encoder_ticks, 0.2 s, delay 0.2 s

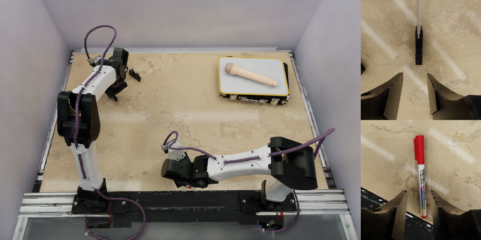R joints 81 93 51 -24 24 43, 98 11 37, 45 30 -84, 54 -84 -1, 34. L joints -9 116 92 -46 -30 -51, 448 296 83, 36 45 -82, 74 -67 -5, 38. Camera -172 12 959, 48 0 -88, -1 -100 0
2970,3107,2624,1777,2317,2540,34,1944,3371,3099,1519,1706,1470,38

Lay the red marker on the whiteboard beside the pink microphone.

2951,3121,2596,1841,2291,2483,34,1944,3371,3099,1519,1706,1470,38
